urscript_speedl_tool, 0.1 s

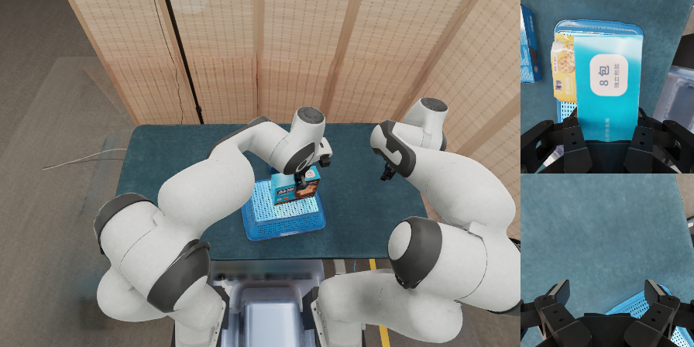R 465 854 535, 0 100 0, -38 0 -93, 85. L 125 831 472, -1 100 0, 25 0 -97, 47. Camera 1125, 0 86 52, 100 0 0

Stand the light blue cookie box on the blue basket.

speedl(in_tool([0.000, 0.000, 0.000, 0.00, 0.00, 0.00]), a=5) # right
rq_move(1) # right
speedl(in_tool([0.065, 0.054, 0.167, -0.02, 0.02, 0.16]), a=5) # left
rq_move(115) # left
